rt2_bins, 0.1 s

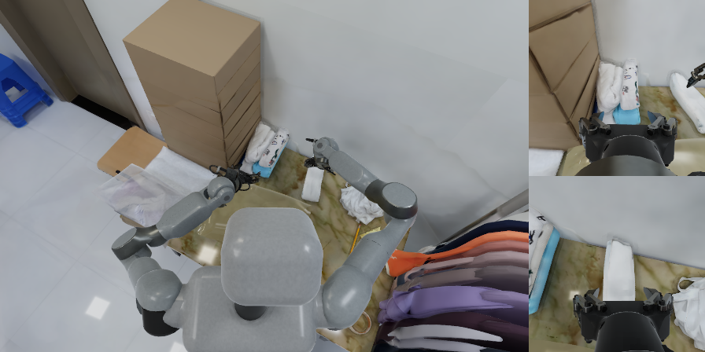R 653 -293 108, 30 -7 -95, -24 -97 -1, 89. L 604 19 189, 73 -34 -59, -42 -91 0, 89. Camera -103 -16 1359, 50 -2 -87, 0 -100 2

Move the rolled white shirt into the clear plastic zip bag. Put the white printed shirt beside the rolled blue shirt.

0 128 128 128 128 128 128 0 137 122 125 130 130 127 21
